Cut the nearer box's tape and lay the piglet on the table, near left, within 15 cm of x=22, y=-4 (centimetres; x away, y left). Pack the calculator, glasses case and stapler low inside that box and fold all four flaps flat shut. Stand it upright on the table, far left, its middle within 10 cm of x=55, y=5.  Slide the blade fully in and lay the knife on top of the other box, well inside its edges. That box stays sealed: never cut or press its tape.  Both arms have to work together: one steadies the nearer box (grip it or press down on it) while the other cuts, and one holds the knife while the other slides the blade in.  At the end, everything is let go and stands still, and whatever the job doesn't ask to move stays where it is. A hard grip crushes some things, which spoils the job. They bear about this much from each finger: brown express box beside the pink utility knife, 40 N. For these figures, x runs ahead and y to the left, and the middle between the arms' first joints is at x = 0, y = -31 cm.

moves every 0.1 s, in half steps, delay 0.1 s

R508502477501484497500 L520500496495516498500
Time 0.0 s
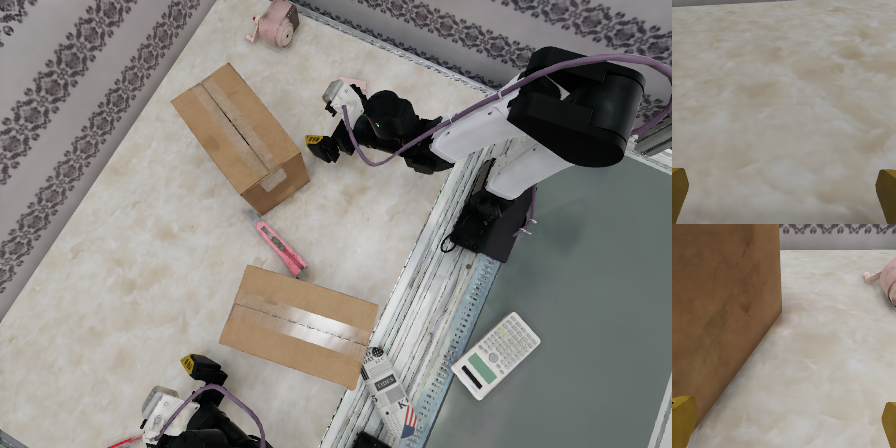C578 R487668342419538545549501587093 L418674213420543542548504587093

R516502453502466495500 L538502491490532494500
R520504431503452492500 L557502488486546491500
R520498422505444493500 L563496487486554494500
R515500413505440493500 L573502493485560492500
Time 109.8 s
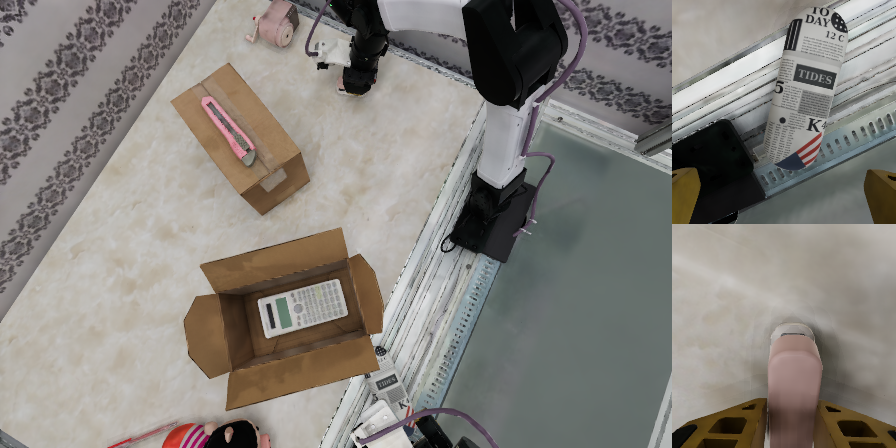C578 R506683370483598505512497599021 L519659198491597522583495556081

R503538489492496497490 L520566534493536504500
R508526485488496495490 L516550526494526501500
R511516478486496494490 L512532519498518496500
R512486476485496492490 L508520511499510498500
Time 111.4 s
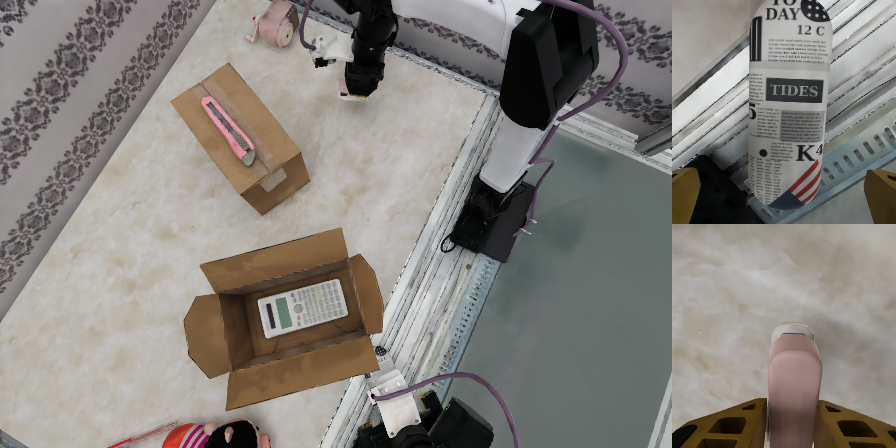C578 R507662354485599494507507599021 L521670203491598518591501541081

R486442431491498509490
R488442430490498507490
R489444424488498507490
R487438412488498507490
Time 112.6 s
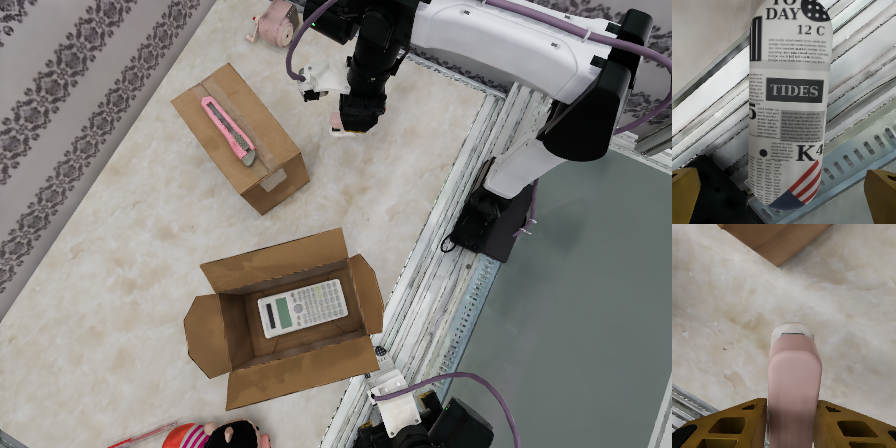C578 R503642325481597487501514599021 L521670203491598518591501541081

R494452429489500506490
R497452429489502506490
R497452425488502504490
R493444409488498507490
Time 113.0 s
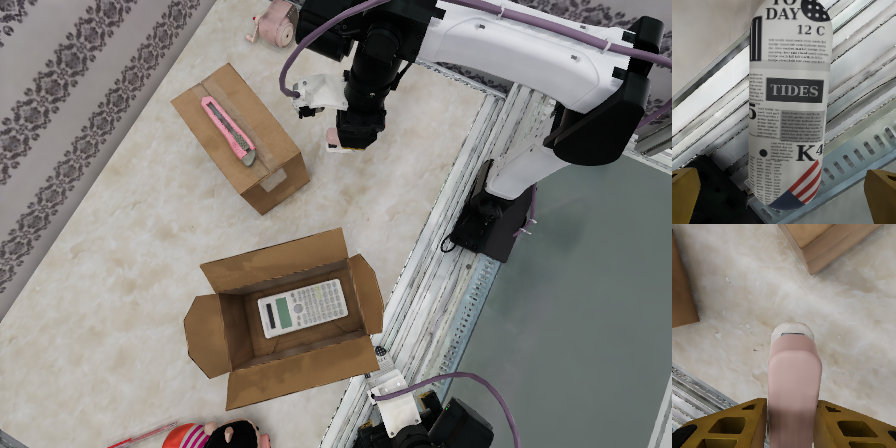C578 R502637315480597484499516599021 L521670203491598518591501541081

R497454429489500506490
R499454430489500506490
R498456424488500504490
R493450409489498506490
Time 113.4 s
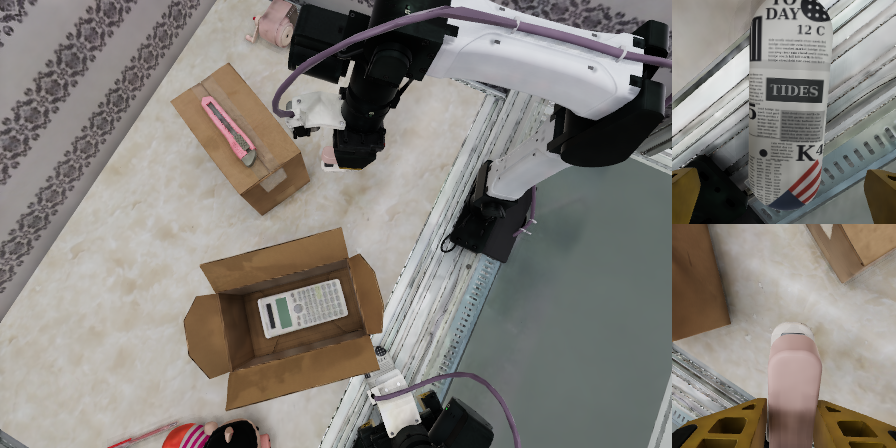C578 R500631304479596482496518598021 L521670203491598518591501541081

R495460430489500506490
R496464432490500503490
R493468427489500501490
R488462409490496503490
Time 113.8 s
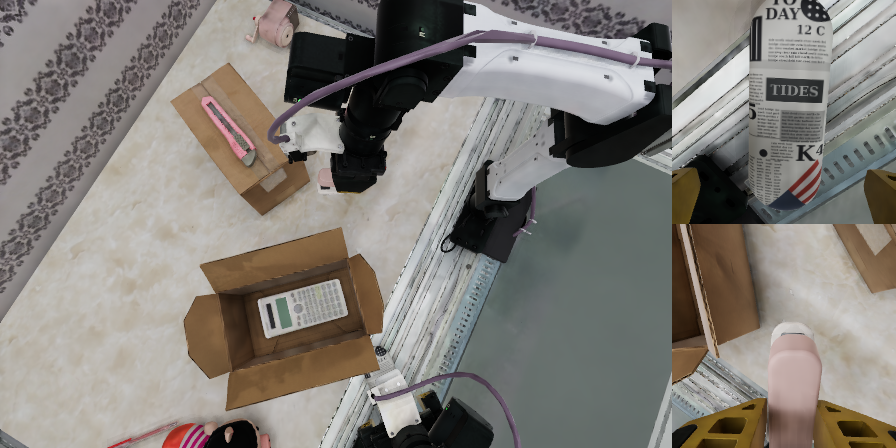C578 R499626293477595479493520598021 L521670203491598518591501541081

R489474429491498500490
R487488432492500497490
R486496426493498495490
R481492408491494496490
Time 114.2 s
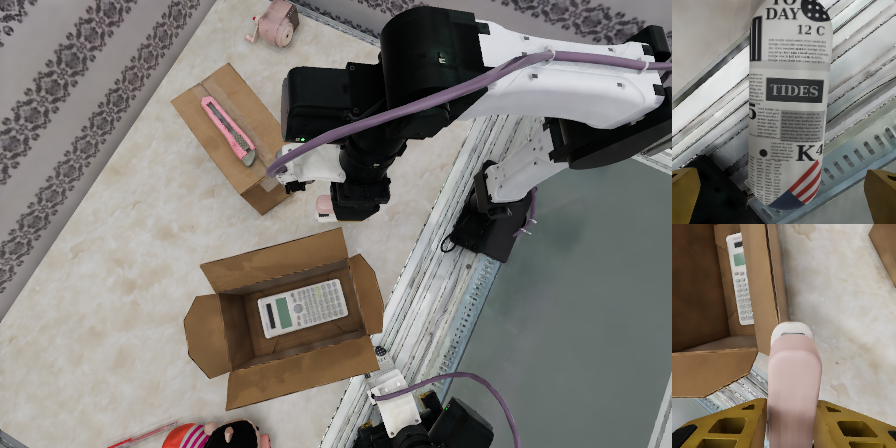C578 R499621283476594476490522597021 L521670203491598518591501541081

R482492428494496497490
R484498431494498497490
R486502426494496494490
R483504407494492494490
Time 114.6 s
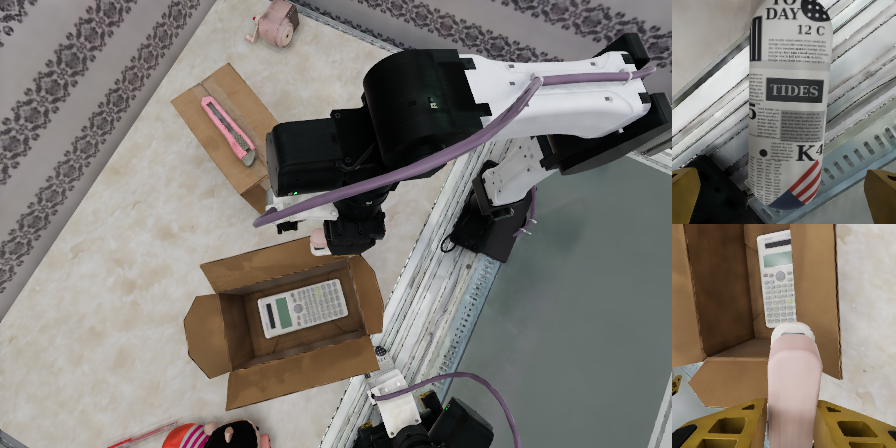C578 R498621270479594472486525596021 L521670203491598518591501541081

R481504426495494496490
R485512429496494493490
R484518427495492491490
R483522412494488489490
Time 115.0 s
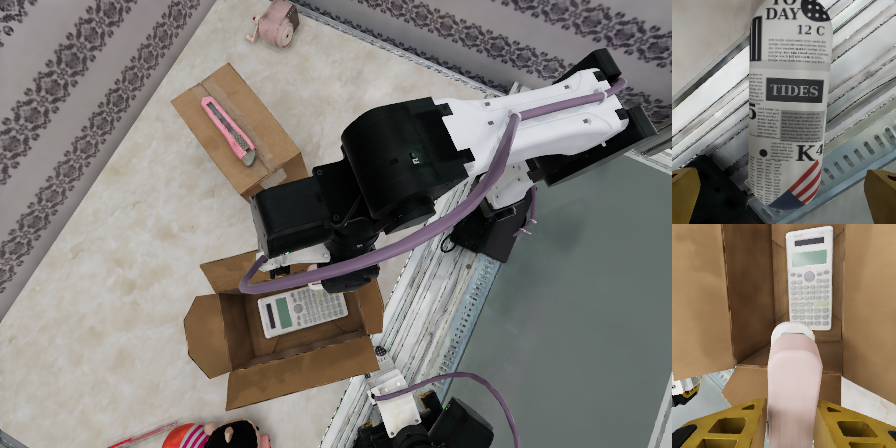C578 R496622259484594470482527594021 L521670203491598518591501541081

R488520430495490491490
R492530443496490488490
R496534454495488487490
R494538454495488487490
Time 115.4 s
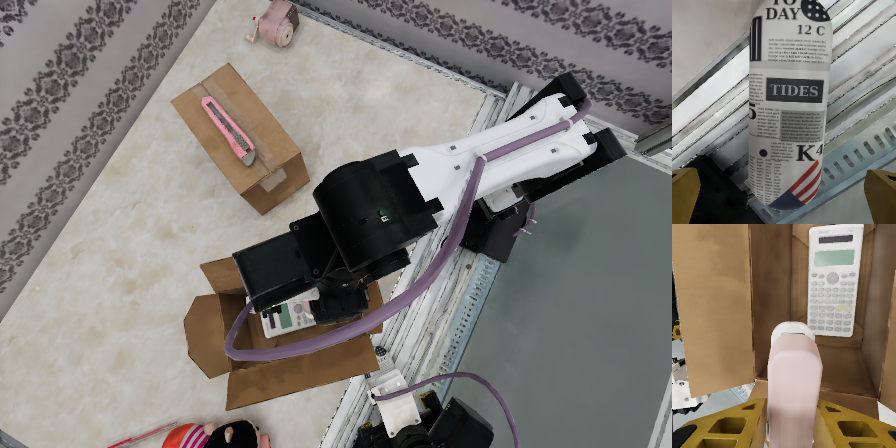C578 R494626250490595470478527594021 L521670203491598518591501541081

R496530459496488488490
R498528467496490488490
R500522475495492491490
R500524479495492491490
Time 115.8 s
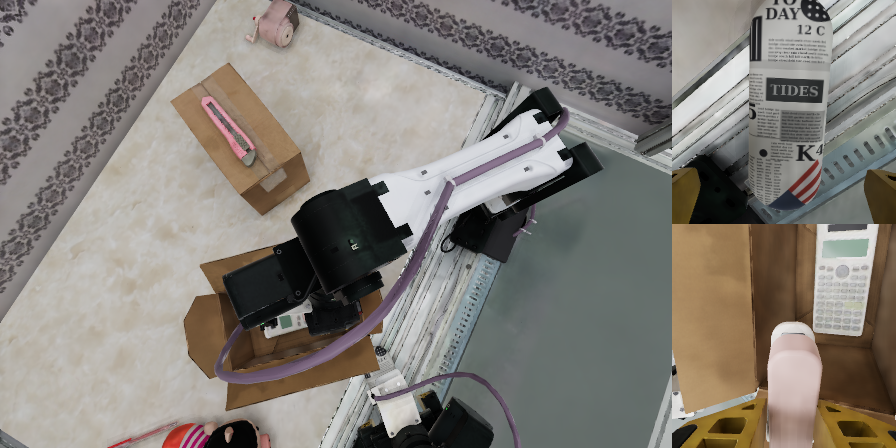C578 R494631247496596471478528593021 L521670203491598518591501541081

R499526480497492490490
R501532481499492489490
R501536484498492488490
R503534485498492488490
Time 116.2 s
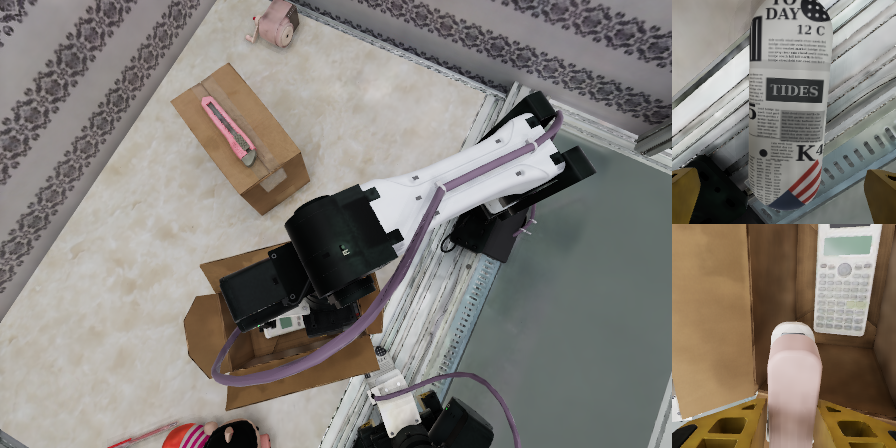C578 R493632247498596471478528593021 L521670203491598518591501541081

R503534485498492488490
R503532485499492489490
R504528486497492490490
R502524487498494492490
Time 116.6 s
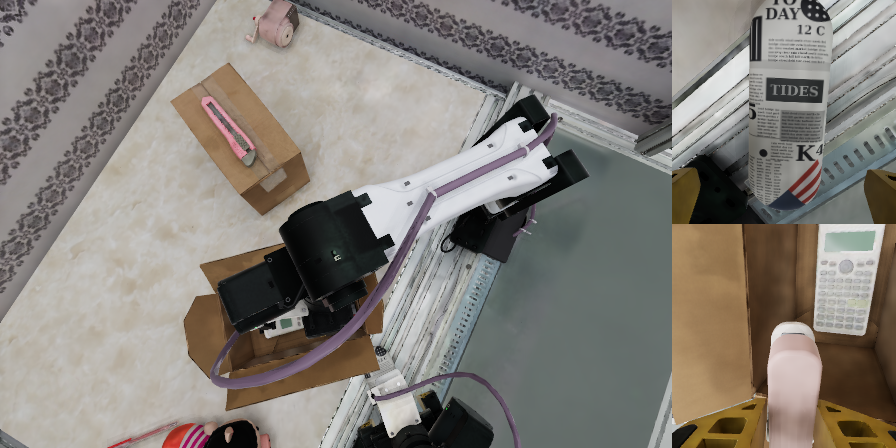C578 R493634247500596472477528593021 L521670203491598518591501541081

R501520486498494492490
R501518486496494493490
R501518486496494493490
R500514487497494495490
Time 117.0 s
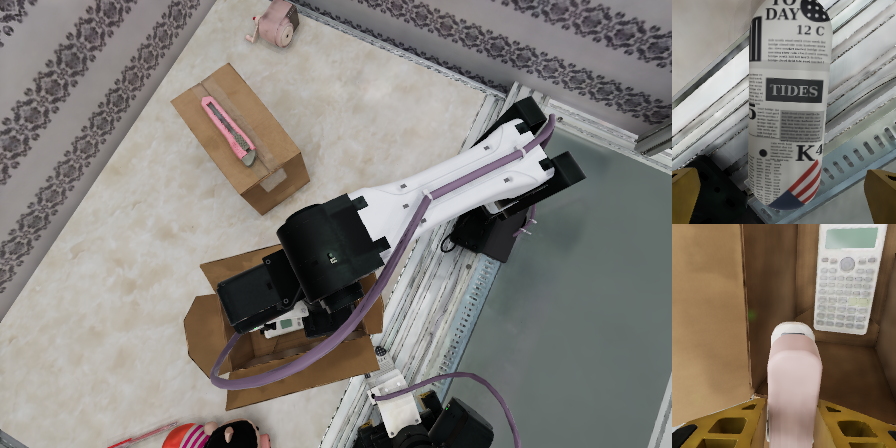C578 R494636246502596472477528593021 L521670203491598518591501541081

R502510490
R502506495
R502500495
R503498496
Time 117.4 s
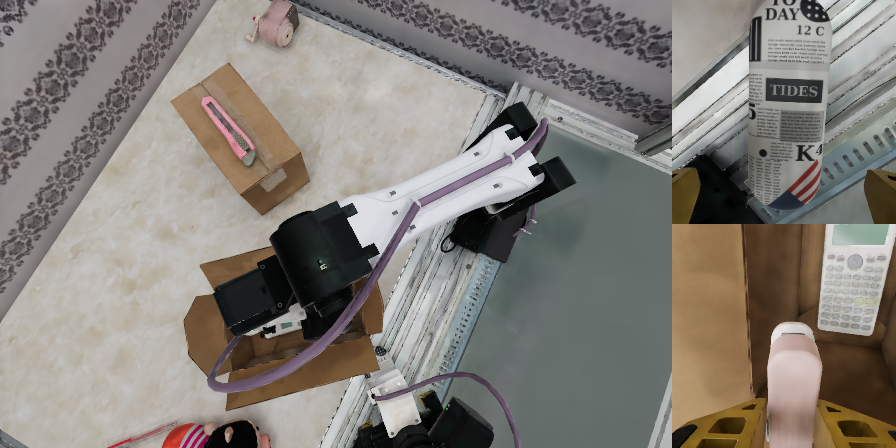C578 R494637245505596471476529592021 L521670203491598518591501541081

hold
hold
hold
hold
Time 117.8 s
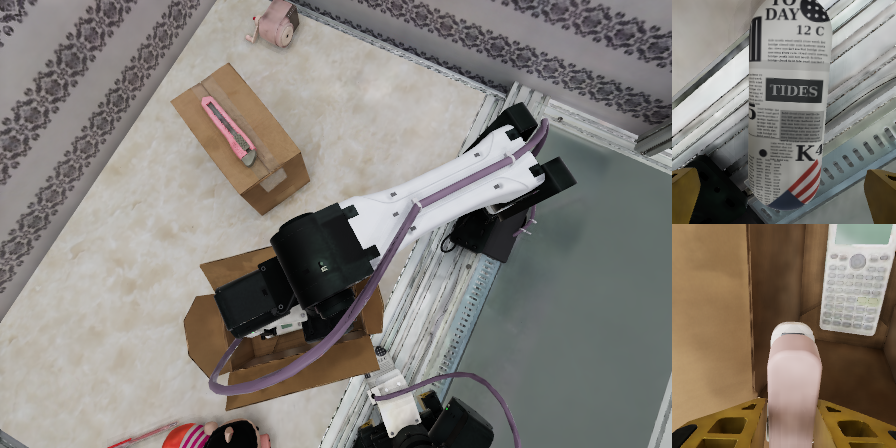C578 R494637245505595471475530592021 L521670203491598518591501541081

R500516500508502503490
R502532499515504503490
R497558495515502499490
R485572497510500497490
R477554503507502501490
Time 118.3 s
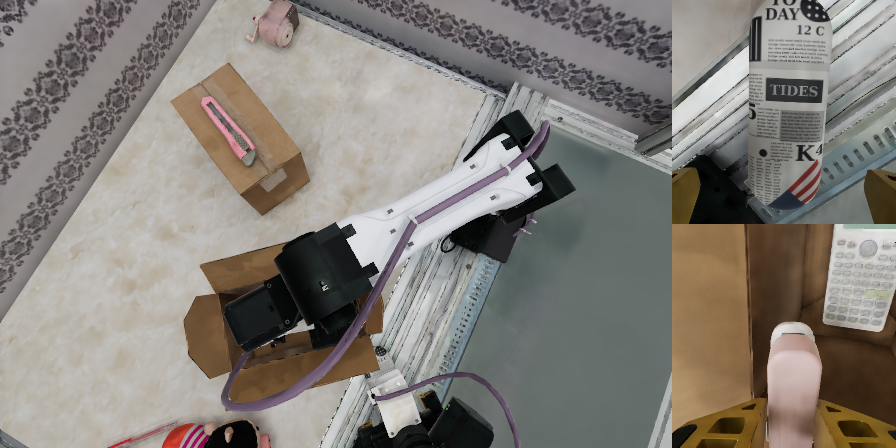C578 R496643243509596474474527592021 L521670203491598518591501541081

R473566505505504504490
R474572507503506510490
R477556508503506510490
R477546508502506512490
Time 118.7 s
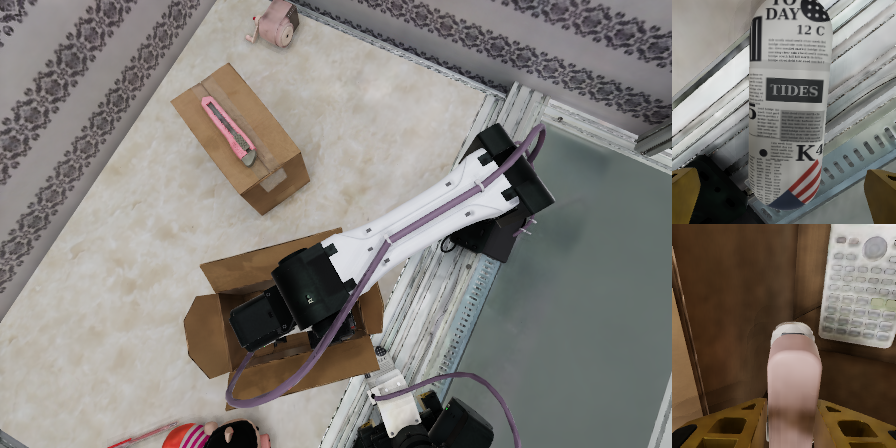C578 R496656242513596476475526593021 L521670203491598518591501541081

R474544507502506517490
R483562511507506512490
R488562511508506511490
R485550506507506512490
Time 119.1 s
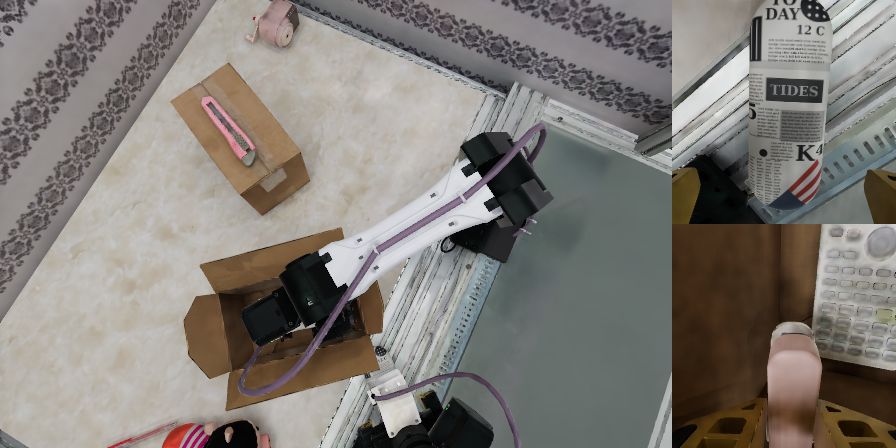C578 R496667243513596477475526593021 L521670203491598518591501541081

R490546503504504512490
R493544504505504509490
R496546505506506506490
R496538505505506504490
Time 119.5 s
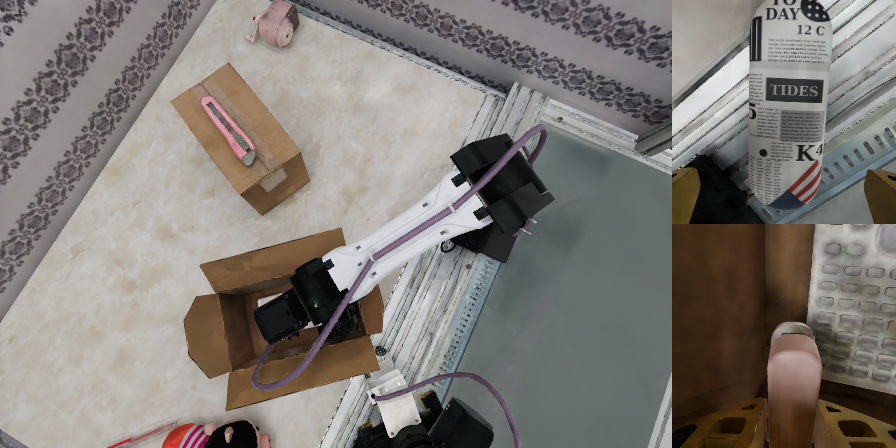C578 R498675243512597477474525593021 L521670203491598518591501541081

R497536508506506503490
R498526510507506501514
R500522513509506500514
R501518515509506500512
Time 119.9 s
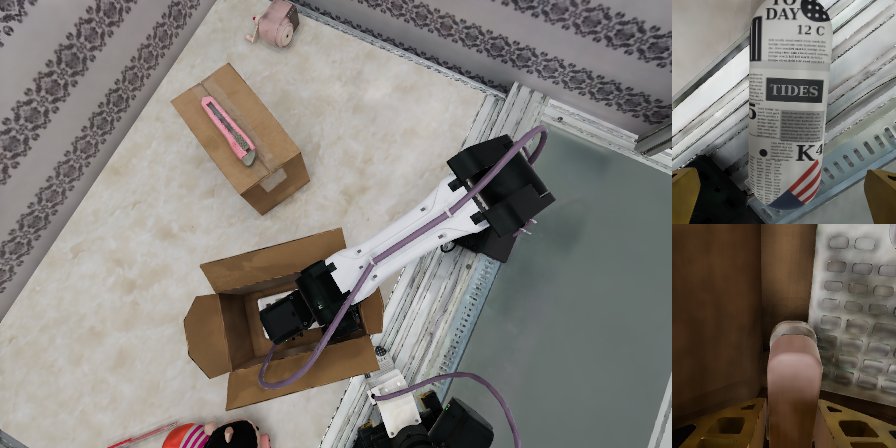C578 R498678243512597477473525593028 L521670203491598518591501541081

R500516513508506498500
R502506517510506497500
R503496519512506496500
R503476523512506496500
R502454526513506495500
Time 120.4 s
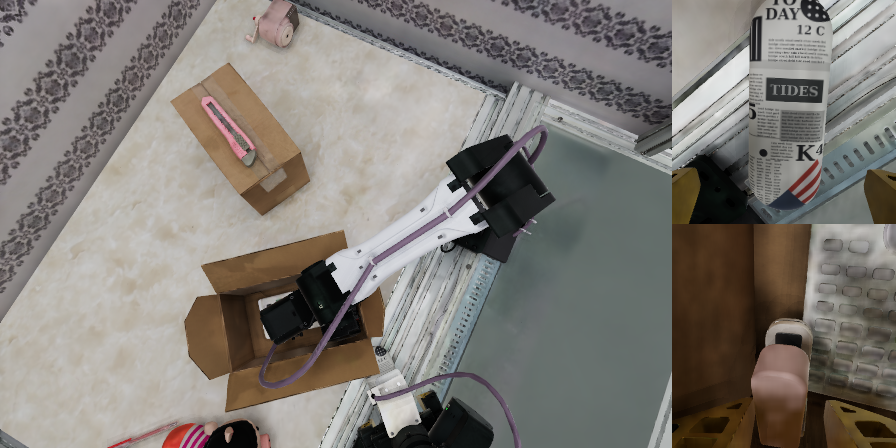C578 R499678243512597477474525593034 L521670203491598518591501541081

R501428527511506494500
R502410529511506494500
R509392529510504493500
R515376533509504491500
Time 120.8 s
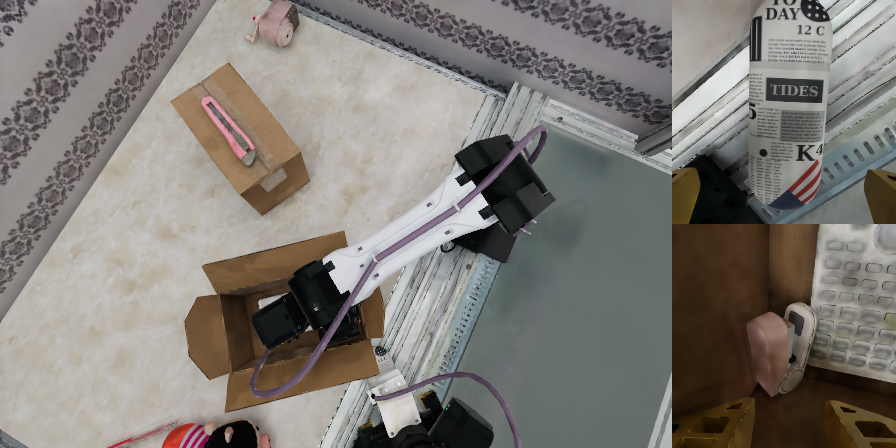C578 R498670242513597478474525593034 L521670203491598518591501541081

R510362531507506496500
R504356529505508502500
R500370525502508512500
R498388522500510518500
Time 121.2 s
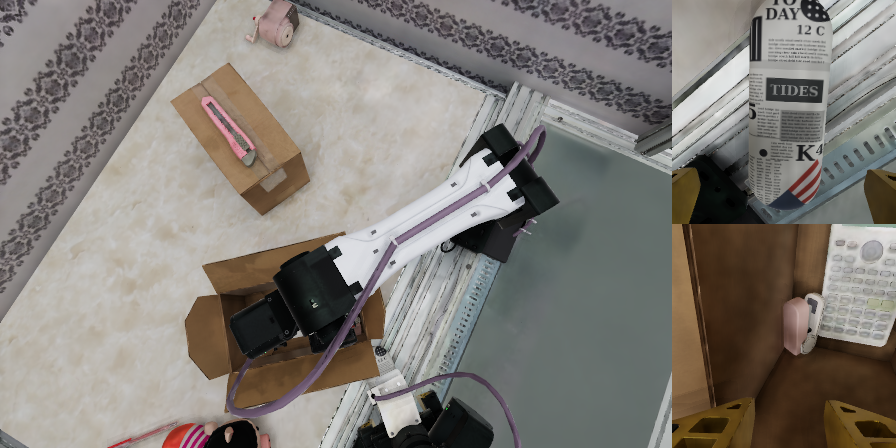C578 R495649241509597476473526593034 L521670203491598518591501541081

R505432527504510512500
R506452528505510509500
R506464528506508506500
R504470525506508506500
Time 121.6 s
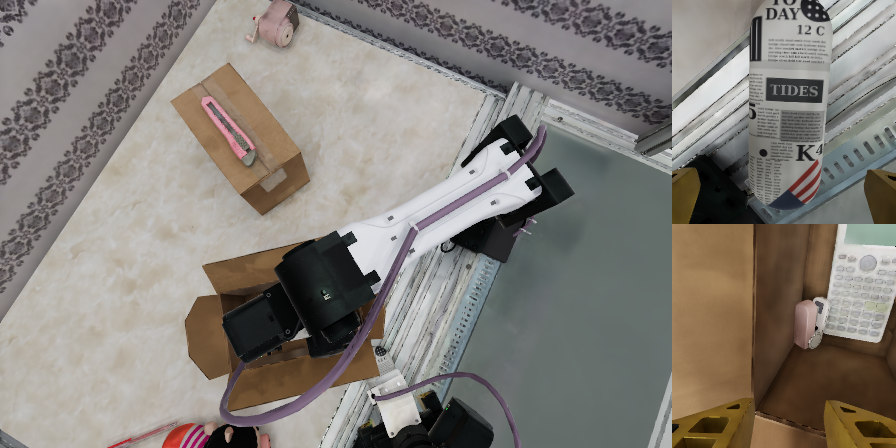C578 R495641241505596474473527592034 L521670203491598518591501541081

R502470526506508508500
R500470525506508508500
R500472521504508507500
R498478517503506505500
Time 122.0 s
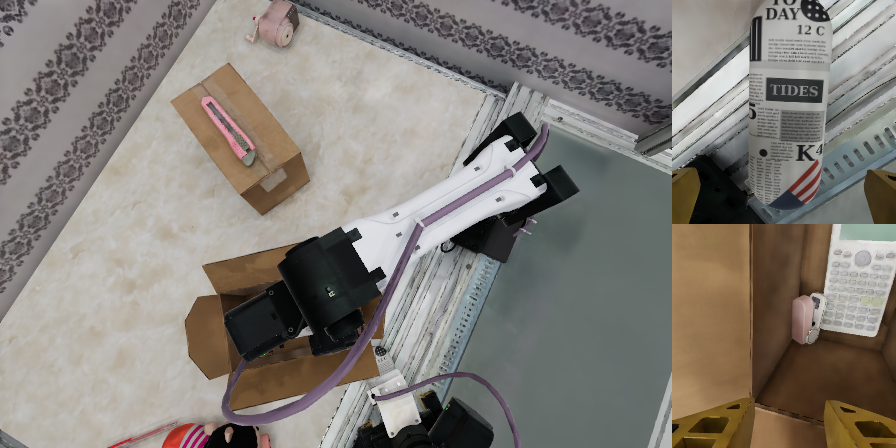C578 R495639242504597475474525593034 L521670203491598518591501541081

R498492513
R497502506
R498506501
R499506498
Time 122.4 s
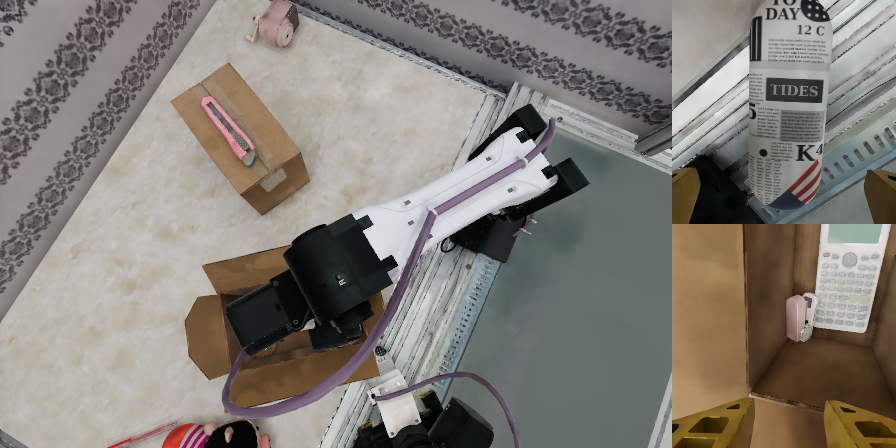C578 R495637244502597476475524594034 L521670203491598518591501541081

R499506498
R499506498
R499506498
R499504498
R499504498
R499504498
R499504498
R499504498
R499504498
R499504498
R499504498
R499504498
R499504498
R492488524503502510500 L508518507504500498500
R486474550507502521500 L516534514509500495500
R485464562507504526500 L521544518511500494500
R484442572505502536500 L517552516509500495500
R482432573502502542500 L513550516509498495500
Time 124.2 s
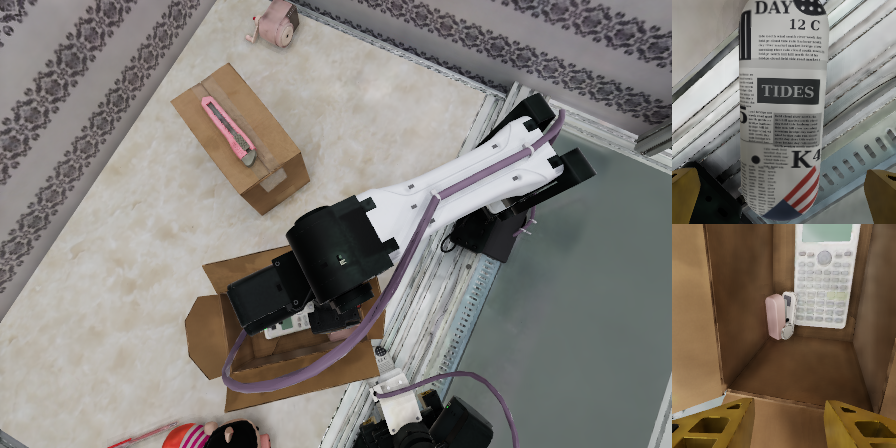C578 R495636251497598479478520595034 L522674203491598518592501540081

R482434577503502544500 L507552512507498496500
R482452557504500534500 L507538512507498496500
R478460557504498534500 L506534511505498497500
R475468563504498537500 L505534509505498497500
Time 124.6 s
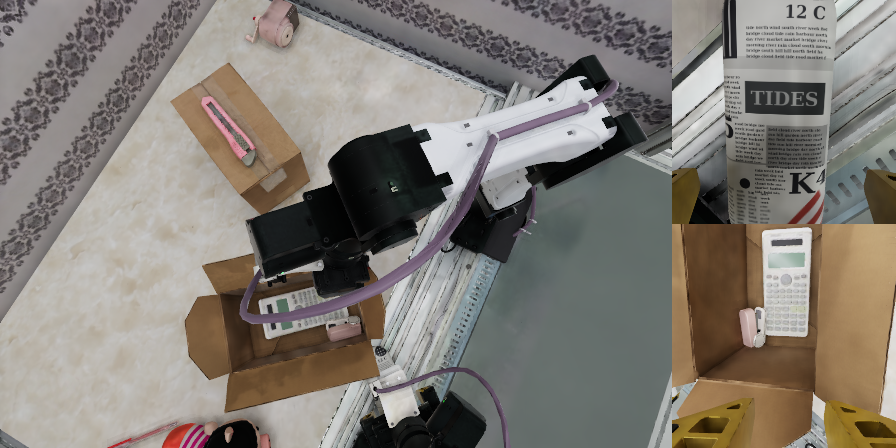C578 R493627262481596480478516596034 L523680204491598519592500540081

R474466579504502541500 L503542505
R476462558504500537500 L502534504
R473460555503498539500 L500530504
R470470563503498539500 L502530504504498498500
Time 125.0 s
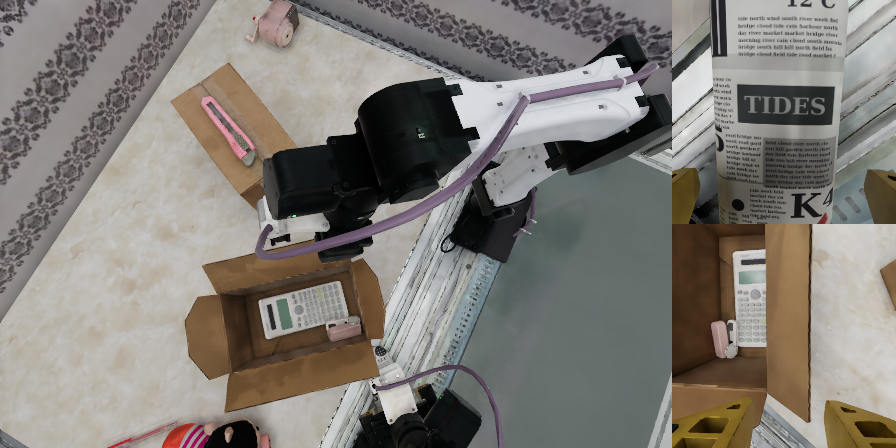C578 R492625273469593482480512597034 L523684203491598518592501540081

R471478583504500541500 L497534499
R474472559503498535500 L497528499
R473468551503496539500 L497522499
R470470554502496542500 L498516501502498499500
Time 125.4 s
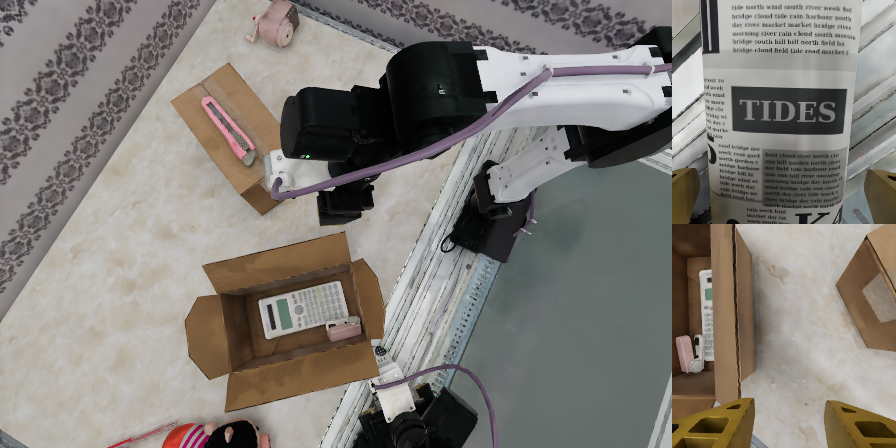C578 R491625286458590486483507598034 L522687203491598518592501540081

R473476573502498542500 L496516497
R473468551502496538500 L496514497
R471466544501492540500 L498514496500498500460
R472470549501494540500 L497514499500498500460
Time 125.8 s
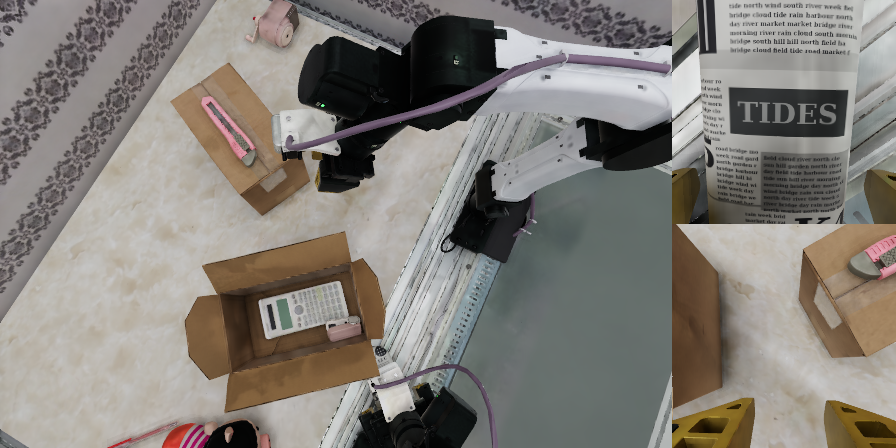C578 R490626298449585491488503599034 L522687203491598518592501540081

R477476569501498540500 L499512498500498500461
R477468551502496538500 L497512499500498500463
R479470545503496535500 L499512498500498500460
R483476550502498533500 L496512497500498500460
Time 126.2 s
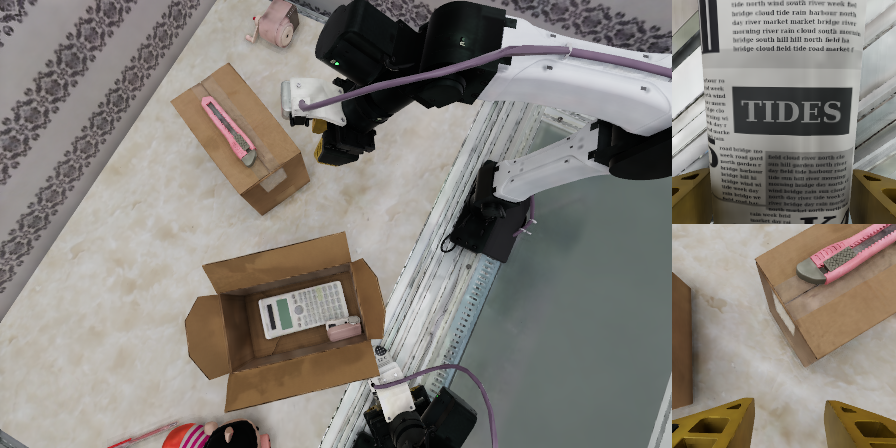C578 R489627310440579494492502600034 L522688203491598518592501540062

R486478541502498529500 L498512496
R488476520502496521500 L494514494499498503490
R486472496502492517500 L492514489497498504490
R488472490501492515500 L486500482494498506490
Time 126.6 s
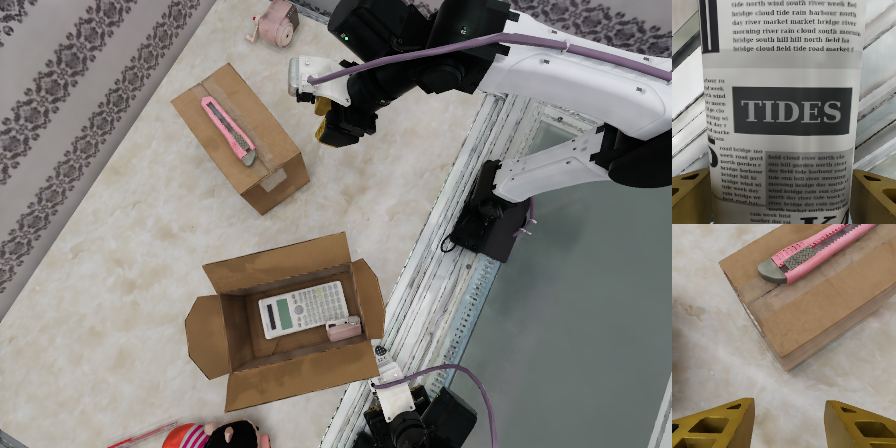C578 R490629318436577497497502600034 L522688203491598518592501540062

R489472488501492515500 L481488476490498507490
R489472488501492515500 L481458476490492507490
R489474488501492515500 L480428475492488506490
R489474488501492515500 L487428484497488504490
R489474488501492515500 L503422489507478496490
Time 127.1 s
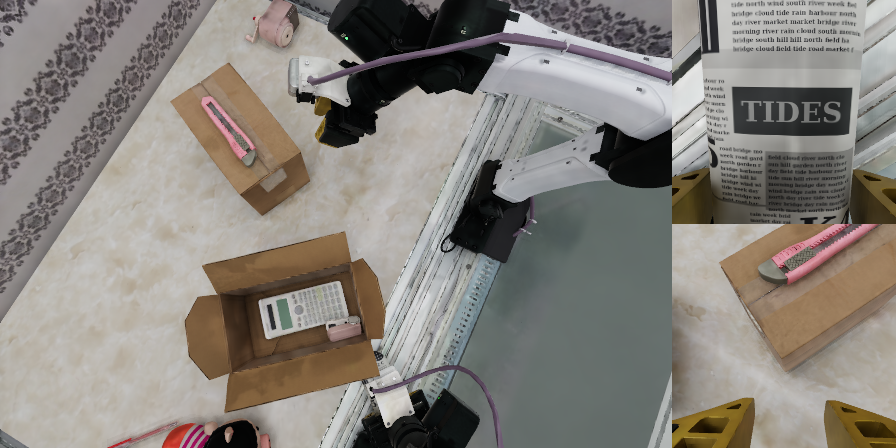C578 R490628318436577497497502600034 L521683201488598515591504542062

R488476490503492514500 L512422485511468492490
R490484494501494511500 L511434487511470492490
R493492495501496506500 L512424489515464490490
R496498497 L510420485515458490490
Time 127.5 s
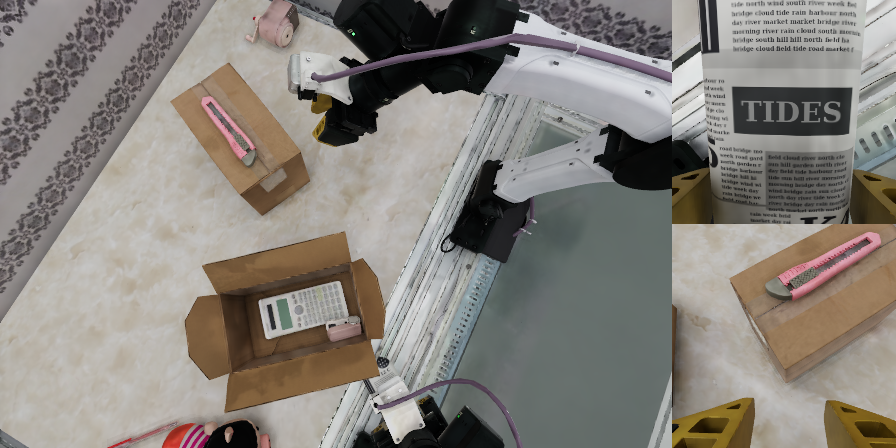C578 R489625317431573496495501600034 L525673200492598518586498551062

L509430486514464493490
L501422488516458492490
L493416486516452492490
L490428489512460493490
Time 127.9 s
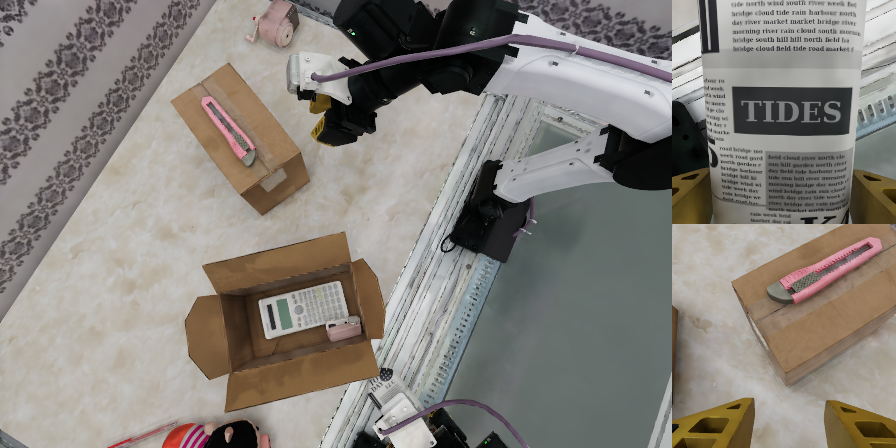C578 R488625317431572495494500600034 L529663199494597522577490563062

L482422487515458490490
L470418482518454491490
L472430485516464492490
L468424490518468491490
